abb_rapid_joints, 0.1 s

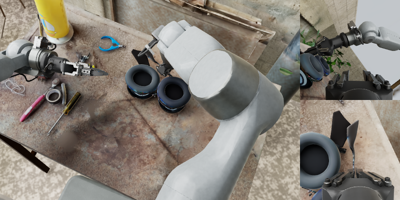R joints 42 81 -117 65 99 -30 -19, 644 -58 40, 23 14 -96, 88 -44 15, 8. L joints 16 -43 40 -62 -89 24 75, 488 95 178, 7 -99 14, -57 7 82, 38. Camera 102 -208 960, 41 16 -90, 36 -93 0
T_ROB_R: MoveAbsJ [41.5,81.0,-117.3,64.5,98.5,-30.5,-19.3], vmax, fine, tool0;
T_ROB_R: g_MoveTo 7.8;
T_ROB_L: MoveAbsJ [16.0,-43.2,39.7,-62.0,-88.6,23.5,74.8], vmax, fine, tool0;
T_ROB_L: g_MoveTo 37.5;

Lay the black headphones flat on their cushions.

T_ROB_R: MoveAbsJ [44.2,80.3,-116.9,65.9,98.8,-31.3,-20.1], vmax, fine, tool0;
T_ROB_R: g_MoveTo 0.0;
T_ROB_L: g_MoveTo 37.7;
